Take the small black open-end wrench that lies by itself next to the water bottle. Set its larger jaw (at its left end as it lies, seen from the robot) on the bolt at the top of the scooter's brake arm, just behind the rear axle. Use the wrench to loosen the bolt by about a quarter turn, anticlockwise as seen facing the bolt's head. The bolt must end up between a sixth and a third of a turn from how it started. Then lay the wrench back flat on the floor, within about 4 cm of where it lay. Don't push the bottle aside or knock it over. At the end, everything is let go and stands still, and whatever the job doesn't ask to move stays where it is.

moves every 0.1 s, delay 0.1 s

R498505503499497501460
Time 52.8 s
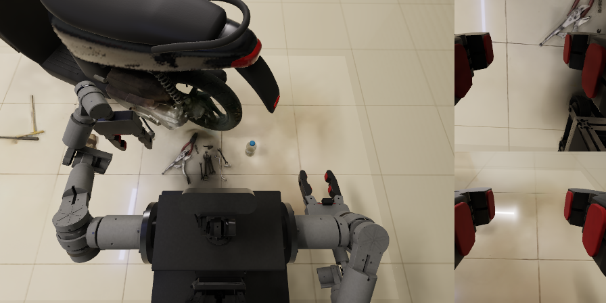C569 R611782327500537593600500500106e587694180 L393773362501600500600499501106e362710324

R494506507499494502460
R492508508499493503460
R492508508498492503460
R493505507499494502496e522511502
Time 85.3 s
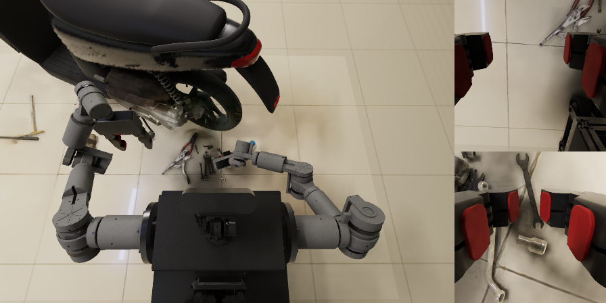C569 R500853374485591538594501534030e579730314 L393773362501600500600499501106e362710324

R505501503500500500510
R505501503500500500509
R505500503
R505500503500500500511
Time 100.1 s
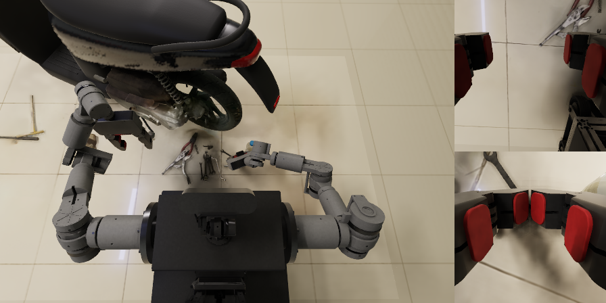C569 R518854375484591539593501536003e599732316 L393773362501600500600499501106e362710324

R504506496500500500506
R510506500500500499506
R506505498500500499506e502497502
R502502498e499497503
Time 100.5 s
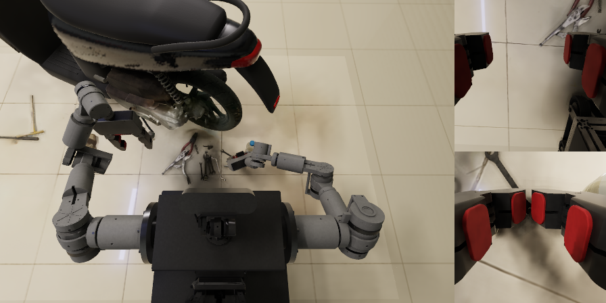C569 R518855374483590539593501537007e600733315 L393773362501600500600499501106e362710324

hold
R504504494499500499506
R502499497
R500500500500500500500
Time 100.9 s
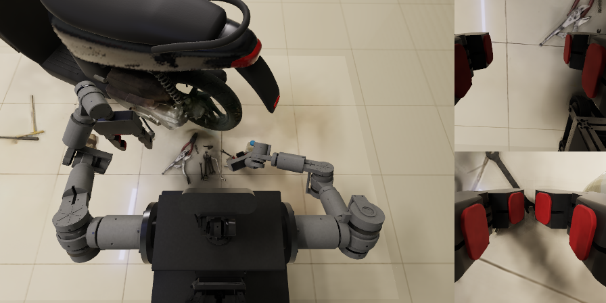C569 R518854374483590539593502537009e600732316 L393773362501600500600499501106e362710324

R500500500500500500500
R501501498500500500506
R501501499500500500506
R500501500500500500506
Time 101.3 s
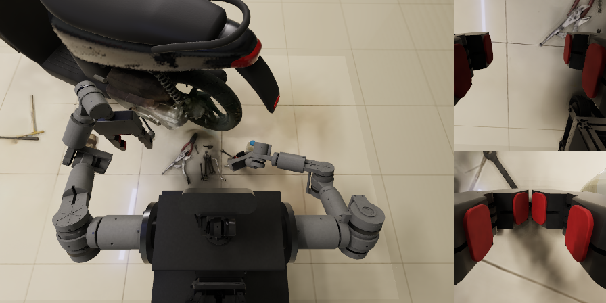C569 R519854374483590539593501536003e601732316 L393773362501600500600499501106e362710324

R500501500500500500506
R500500500500500500506
R500500500500500500506
R500500499500500500506
R500500500500500500506
R500500500500500500506
R500500500500500500506
R500500500500500500506
R500500500500500500506
R500500500500500500506
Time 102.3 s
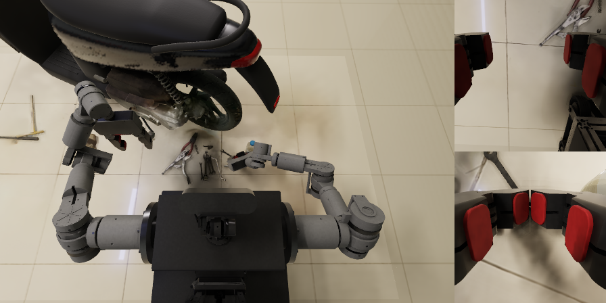C569 R519854374483590539593501536003e601732316 L393773362501600500600499501106e362710324

R500500500500500500506
R500500500500500500506
R500500500500500500506
R500500500500500500506
R500500500500500500506
R500500500500500500506
R500500500500500500506
R500496500500500500506
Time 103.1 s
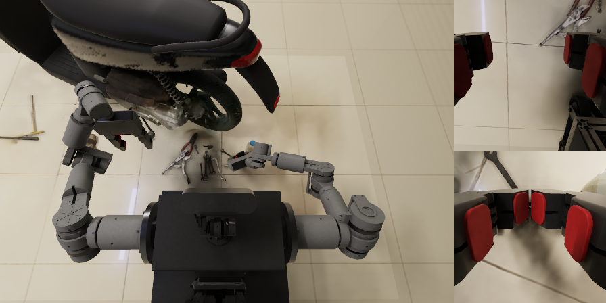C569 R519854374483590539593501536008e601732316 L393773362501600500600499501106e362710324

R500492500500500500506
R498493502500499500527
R495496503500498500528
R494497504500498500507
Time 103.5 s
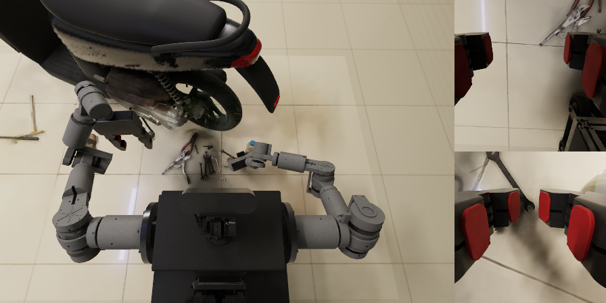C569 R519853374483591539593501537033e601731316 L393773362501600500600499501106e362710324

R495497503501498500510
R495497502
R496497503500499499517
R497498502
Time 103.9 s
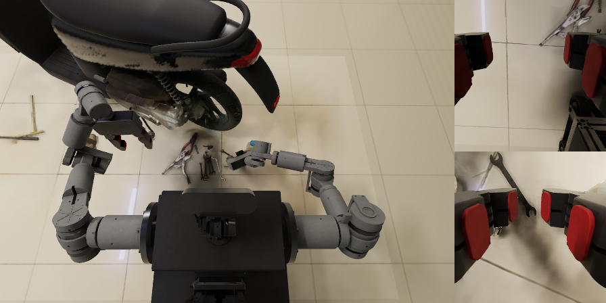C569 R517851375483590539592501539043e600731317 L393773362501600500600499501106e362710324

R498499501
R497501502500499500519
R497501502
R497500502500500501509
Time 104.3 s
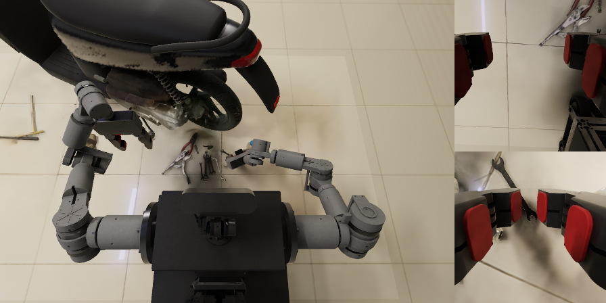C569 R516851376483590539592500540034e599730317 L393773362501600500600499501106e362710324

R497500501500500500509
R497500501
R497500501500500500517e497504497
R497501502e498505496
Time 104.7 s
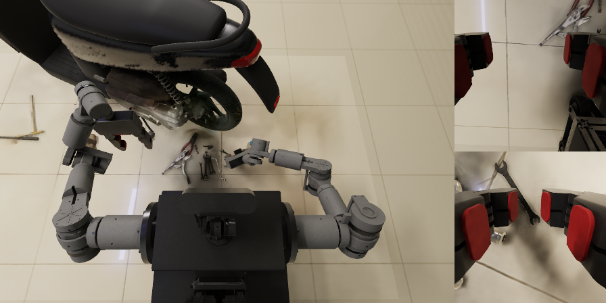C569 R515851377482590539592500540043e597730317 L393773362501600500600499501106e362710324

R497501502
R497500501500500500519
R498500501
R499502501500500500509
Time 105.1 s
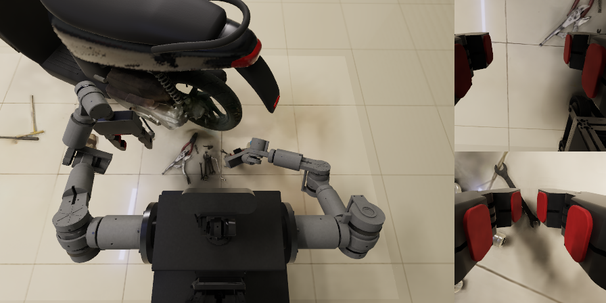C569 R514851378483590539592500540034e596731317 L393773362501600500600499501106e362710324

R500503500500500500509
R500502500
R499501500500500500517
hold
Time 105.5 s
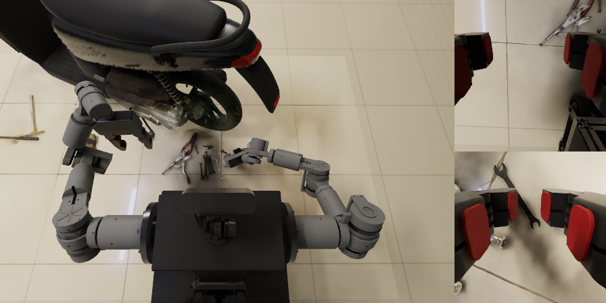C569 R514852378483590539592500540043e596731317 L393773362501600500600499501106e362710324

hold
R500500499500500500520
hold
R500500500500500500509
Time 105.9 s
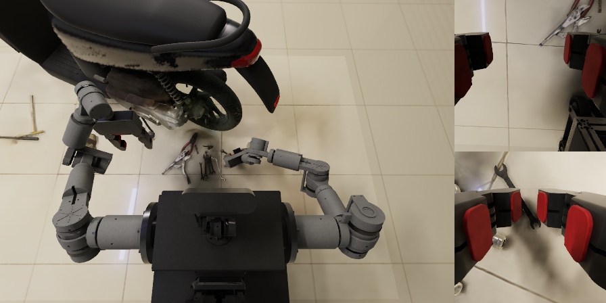C569 R514852378483590539592500540035e596731317 L393773362501600500600499501106e362710324

R500500500500500500508
hold
R500500500500500500517
hold
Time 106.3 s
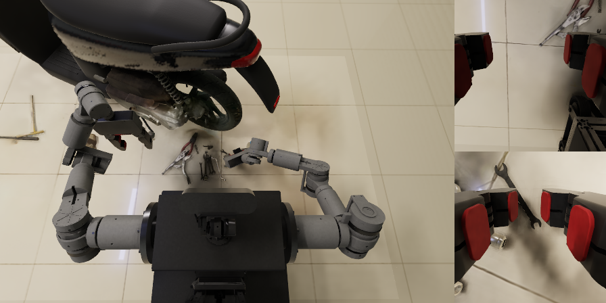C569 R514852378483590539592500540043e596731317 L393773362501600500600499501106e362710324

hold
R500500500500500500520
hold
R500500500500500500509
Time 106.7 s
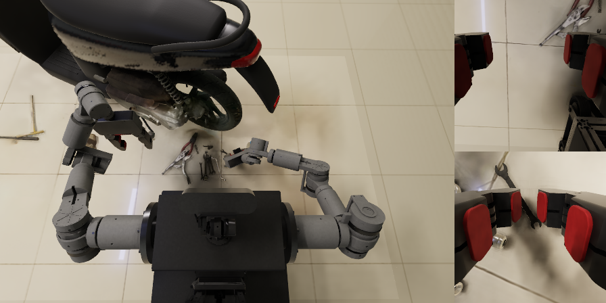C569 R514852378483590539592500540034e596731317 L393773362501600500600499501106e362710324

R500500500500500500509
hold
R501500500500500500517
hold
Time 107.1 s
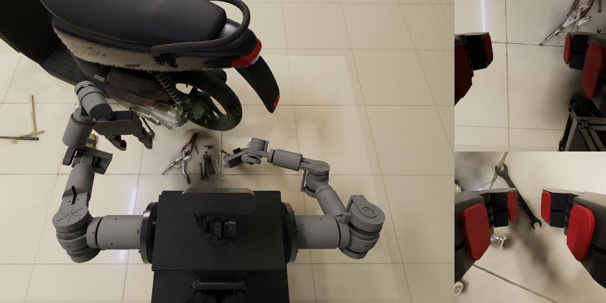C569 R514852378483590539592500540043e596731317 L393773362501600500600499501106e362710324

hold
R500500500500500500519
hold
R500500500500500500509
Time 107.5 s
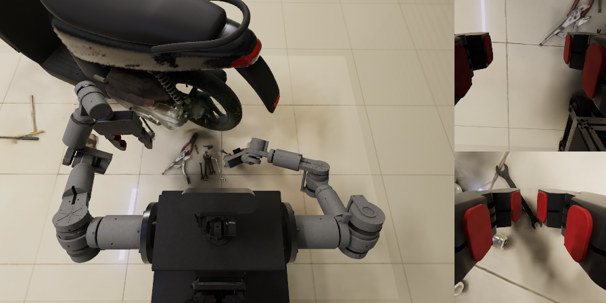C569 R513852378483590539592500540034e596731317 L393773362501600500600499501106e362710324

R500500500500500500509
hold
R500500500500500500517
hold
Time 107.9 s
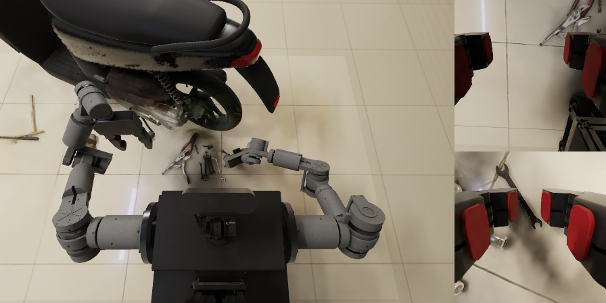C569 R513852378483590539592500540043e596731317 L393773362501600500600499501106e362710324

hold
R500500500500500500519
hold
R500500500500500500509
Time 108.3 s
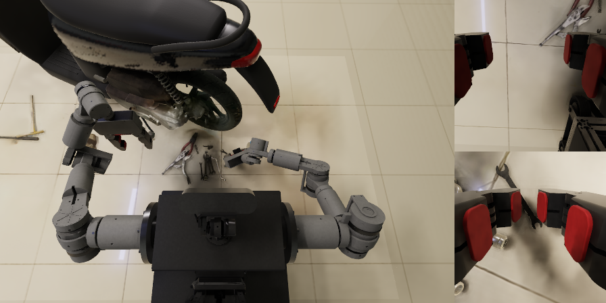C569 R513852378482590539592500540034e596731317 L393773362501600500600499501106e362710324

R500500500500500500509
hold
R500500500500500500516
hold
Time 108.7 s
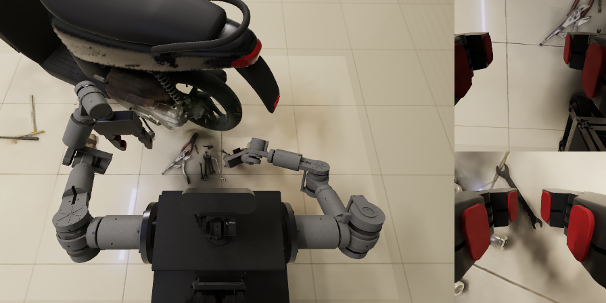C569 R513852378482590539592500540043e596731317 L393773362501600500600499501106e362710324

hold
R500500500500500500518
hold
R500500500500500500509
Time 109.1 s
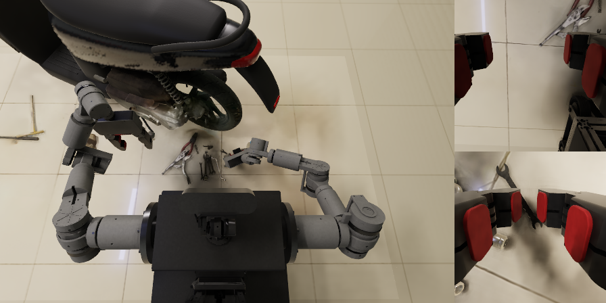C569 R513852378482590539592501540034e596731317 L393773362501600500600499501106e362710324

R500500500500500500509
hold
R500500500500500500517
hold
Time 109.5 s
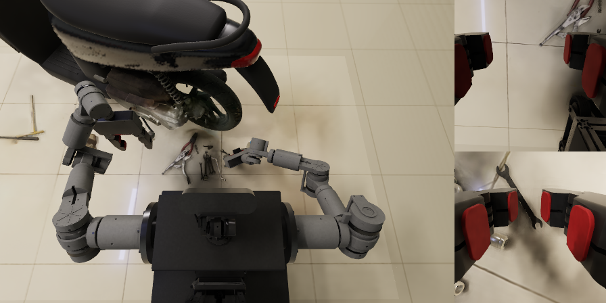C569 R513852378482590539592501540043e596731317 L393773362501600500600499501106e362710324

hold
R500500500500500500520
hold
R500500500500500500508
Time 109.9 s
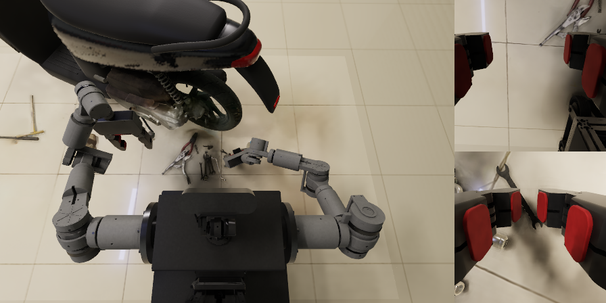C569 R513852378482590539592501540035e596731317 L393773362501600500600499501106e362710324

R500500500500500500508
hold
R500501500500500500518
R499501500
